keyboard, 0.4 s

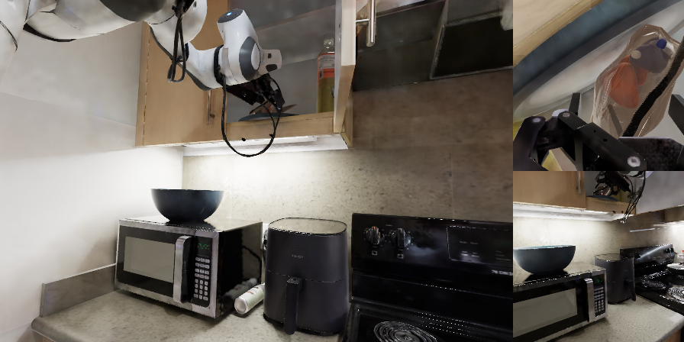R 46 -297 877, 36 39 85, -67 -52 53, 86. Camera 413, 0 -7 100, 100 -3 0

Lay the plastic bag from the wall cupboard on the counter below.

> x58
